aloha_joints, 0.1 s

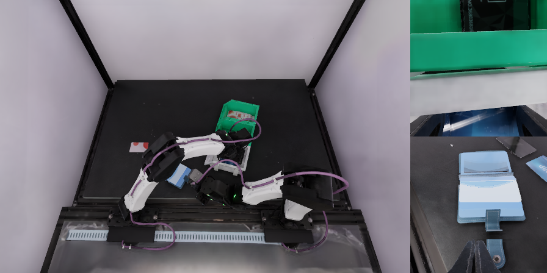R joints 79 92 31 24 16 12, 120 66 72, 42 70 -58, 86 -51 0, 0. L joints -59 126 94 -39 -9 -39, 273 -100 35, 29 -18 -94, -32 -94 8, 58. Camera -182 -3 965, 51 3 -86, 2 -100 -2
[-1.023, 2.208, 1.632, -0.684, -0.155, -0.686, 0.67, 1.380, 1.599, 0.536, 0.423, 0.274, 0.203, 0.00]

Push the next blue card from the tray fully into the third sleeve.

[-1.023, 2.209, 1.633, -0.684, -0.155, -0.685, 0.71, 1.380, 1.599, 0.536, 0.423, 0.274, 0.203, 0.00]
